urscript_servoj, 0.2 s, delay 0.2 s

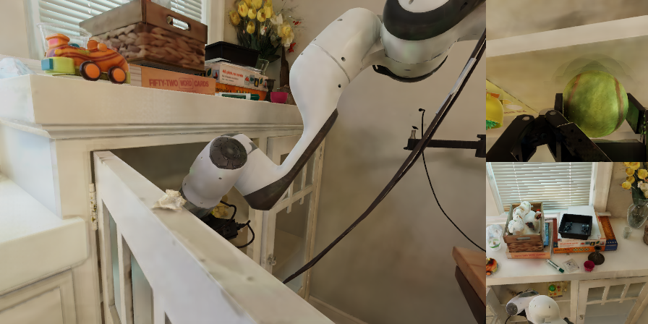R joints -14 63 19 -80 -109 152 113, 799 0 -351, 62 -30 -73, 43 90 0, 62. Camera 383 491 -33, 40 -89 -19, -91 -42 5
servoj([-0.2525, 1.1057, 0.3363, -1.4016, -1.8971, 2.6465, 1.9699])
rq_move(76)

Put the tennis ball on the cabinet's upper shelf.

servoj([-0.2515, 1.1150, 0.3336, -1.3823, -1.8945, 2.6537, 1.9652])
rq_move(190)
